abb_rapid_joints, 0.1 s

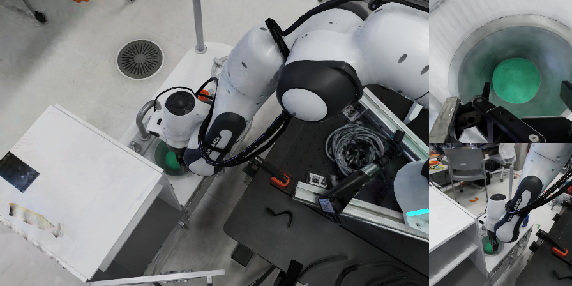R joints 6 84 8 -82 -15 169 -38, 583 186 4, 5 11 -99, -86 51 1, 83. Camera 283 408 1081, 20 -29 -94, -82 -57 0
MoveAbsJ [6.5,83.6,8.1,-81.9,-14.8,169.3,-37.9], vmax, fine, tool0;
g_MoveTo 83.4;

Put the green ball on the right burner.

MoveAbsJ [7.9,91.9,8.1,-70.1,-14.3,166.3,-38.3], vmax, fine, tool0;
g_MoveTo 82.8;
